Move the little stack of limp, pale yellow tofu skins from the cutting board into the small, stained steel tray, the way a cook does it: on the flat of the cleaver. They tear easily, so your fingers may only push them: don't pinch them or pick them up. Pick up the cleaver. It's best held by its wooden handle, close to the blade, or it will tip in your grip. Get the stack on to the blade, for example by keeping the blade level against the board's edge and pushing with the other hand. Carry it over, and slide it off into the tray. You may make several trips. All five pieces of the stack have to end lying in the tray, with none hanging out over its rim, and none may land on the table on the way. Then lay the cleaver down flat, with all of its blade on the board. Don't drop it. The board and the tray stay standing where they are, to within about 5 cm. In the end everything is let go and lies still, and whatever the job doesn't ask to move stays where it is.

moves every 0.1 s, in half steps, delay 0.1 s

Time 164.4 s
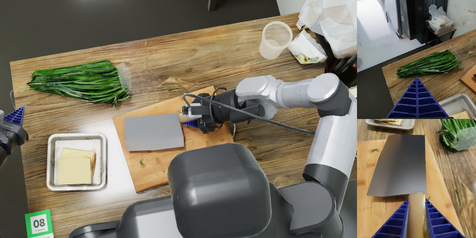C577 R503849333426567495487493599031e590744319 L391804333526547584595500470000e406766217

R508516501
R506514503
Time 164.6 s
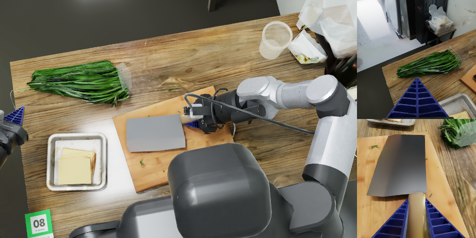C577 R504851333426567494486494599031e590746318 L391804333526547584595500470000e406766217

R506512501498500500490
R504510501
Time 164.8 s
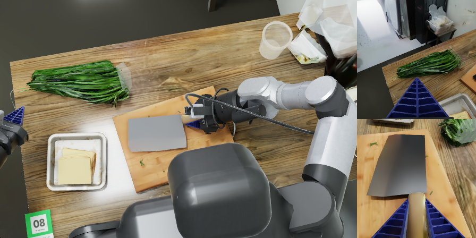C577 R505852333427568494486495599031e590747318 L391804333526547584595500470000e406766217

R506512501496500499490e508518491
R506512499e508520489
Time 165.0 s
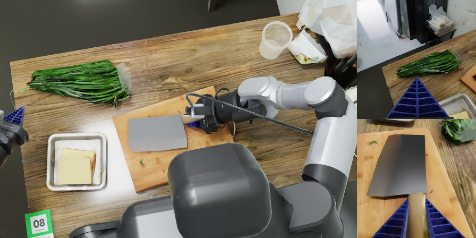C577 R506853333427568493486496599031e590748318 L391804333526547584595500470000e406766217

R503506505
R501504504
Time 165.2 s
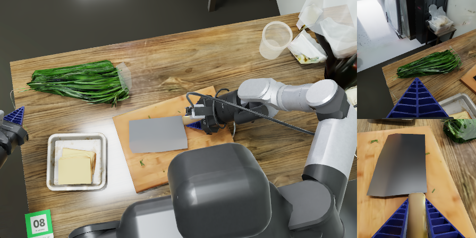C577 R506854332427568492486496599031e591750317 L391804333526547584595500470000e406766217

hold
hold
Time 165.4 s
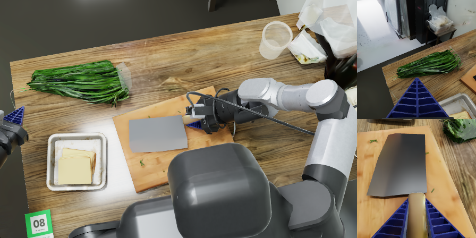C577 R506854333427568492486496599031e591750317 L391804333526547584595500470000e406766217

hold
R502502500500500500518
R502500500500500500518
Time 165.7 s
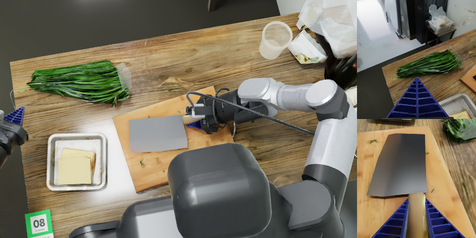C577 R506854333427567492486496599031e591750317 L391804333526547584595500470000e406766217

R510484502500500498517
R518466501
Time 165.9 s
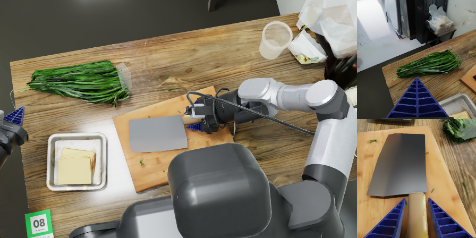C577 R506854333427568492486497599047e591749317 L391804333526547584595500470000e406766217

R528440503500500500507
R535424500500500500506e550440495
